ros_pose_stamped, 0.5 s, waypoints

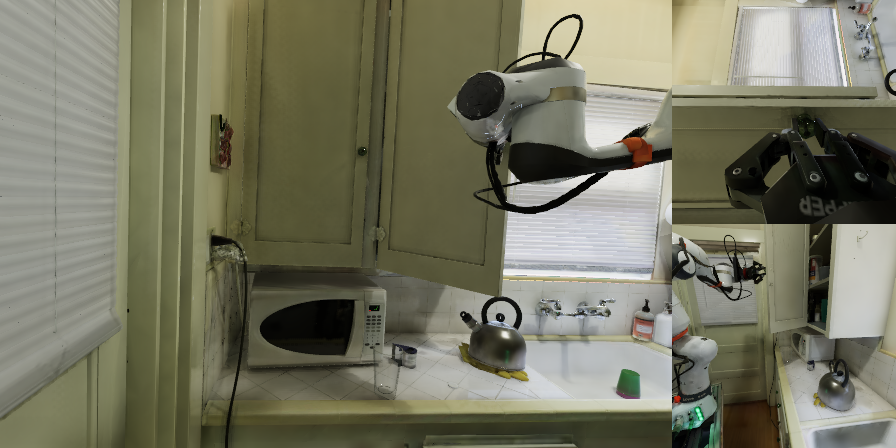R 410 146 718, 58 -81 1, 0 -1 -100, 28. Camera -164 802 540, 92 -39 -5, -39 -92 6
pose: {position: {x: 0.4096, y: 0.1459, z: 0.7176}, orientation: {x: -0.217, y: 0.671, z: -0.676, w: 0.215}}
gripper: {position: 0.0279}

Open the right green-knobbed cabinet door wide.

pose: {position: {x: 0.3968, y: 0.3018, z: 0.7150}, orientation: {x: -0.250, y: 0.661, z: -0.661, w: 0.253}}
gripper: {position: 0.0003}
